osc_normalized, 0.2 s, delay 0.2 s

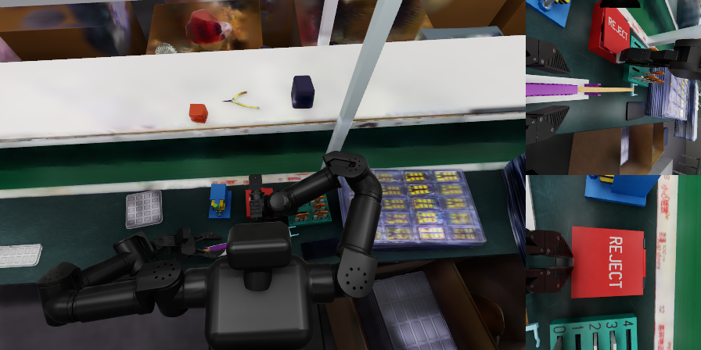R 325 -15 81, 19 0 -98, 3 -100 0, 14. L 211 156 78, 13 -83 -55, -99 -16 0, 49. Camera -108 -19 1274, 47 -1 -89, -6 -100 -2

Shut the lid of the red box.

[-0.003, 0.000, -0.033, 0.000, 0.027, 0.000, 0.29, 0.000, 0.000, 0.000, 0.000, 0.000, 0.000, 0.07]
